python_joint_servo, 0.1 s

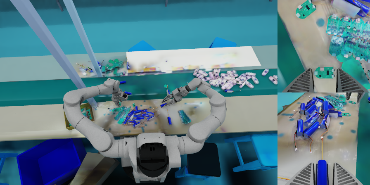R joints 6 -56 -118 -62 53 36 72, 427 -175 36, -22 74 -64, 96 29 0, 35. L joints -34 53 130 -110 -15 26 -57, 460 224 22, -1 0 -100, -91 42 0, 46. Camera -113 45 1291, 47 0 -88, -4 -100 -2
right.servo_j([0.107, -0.969, -2.054, -1.077, 0.919, 0.634, 1.250])
right.gripper.move(0.035)
left.servo_j([-0.593, 0.922, 2.263, -1.926, -0.256, 0.451, -0.993])
left.gripper.move(0.046)

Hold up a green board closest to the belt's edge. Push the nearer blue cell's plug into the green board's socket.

right.servo_j([0.139, -0.937, -2.150, -1.054, 0.959, 0.670, 1.225])
right.gripper.move(0.036)
left.servo_j([-0.589, 0.920, 2.266, -1.926, -0.251, 0.455, -0.986])
left.gripper.move(0.045)
